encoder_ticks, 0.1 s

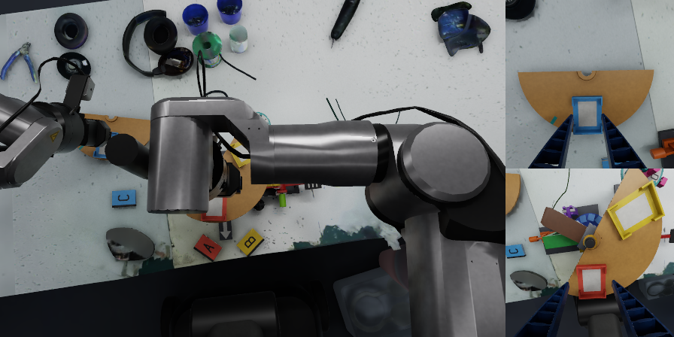R joints -86 -31 71 -95 -80 90 1, 319 14 203, -1 1 -100, -11 -99 -1, 57. L joints -63 53 -71 -69 -105 -56 -111, 488 271 76, 24 -3 -97, -20 -98 -2, 37. Camera 241 -57 859, 17 -2 -99, -11 -99 0
1073,1700,2850,964,1134,3067,2058,57,1331,2654,1246,1264,857,1416,788,37

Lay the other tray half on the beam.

1075,1695,2851,967,1135,3065,2060,56,1331,2654,1246,1264,857,1416,788,36
